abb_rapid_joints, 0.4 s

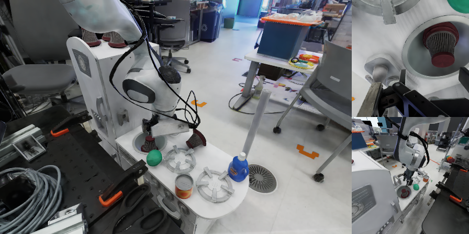R joints 23 73 -14 -87 83 151 -121, 613 130 76, 13 35 -93, -90 44 3, 78. Camera 232 -334 595, 59 56 -59, 70 -71 3
MoveAbsJ [23.2,73.4,-13.9,-87.4,83.2,151.1,-120.9], vmax, fine, tool0;
g_MoveTo 78.4;

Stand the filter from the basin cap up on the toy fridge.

MoveAbsJ [26.3,74.0,-12.6,-88.9,84.7,154.6,-111.8], vmax, fine, tool0;
g_MoveTo 78.5;
